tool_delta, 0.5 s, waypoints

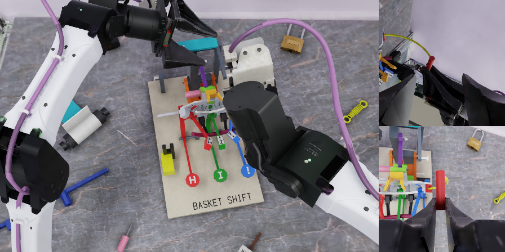R 108 590 338, -1 42 91, 96 -23 12, 11. L 21 565 429, 94 34 5, 31 -91 29, 60. Camera 868, -1 91 42, 100 1 0

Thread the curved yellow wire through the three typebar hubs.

R483502510516499523489 L500500500500500500501
